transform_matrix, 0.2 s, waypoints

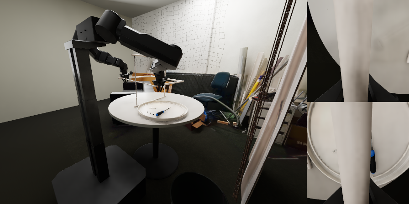R 384 -237 188, 9 2 -100, -1 -100 -2, 20. L 376 235 214, 9 2 -100, 0 -100 -2, 24. Camera -384 -854 409, 71 63 -31, 67 -75 0
right matrix: 0.996 -0.009 0.092 0.384 -0.012 -1.000 0.024 -0.237 0.092 -0.025 -0.995 0.188; gripper: 0.020
left matrix: 0.996 0.002 0.087 0.376 0.000 -1.000 0.023 0.235 0.087 -0.023 -0.996 0.214; gripper: 0.024

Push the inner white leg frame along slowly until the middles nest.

right matrix: 0.999 -0.006 0.042 0.366 -0.006 -1.000 -0.006 -0.244 0.042 0.006 -0.999 0.175
left matrix: 0.999 0.016 0.028 0.358 0.014 -0.998 0.059 0.244 0.028 -0.059 -0.998 0.176
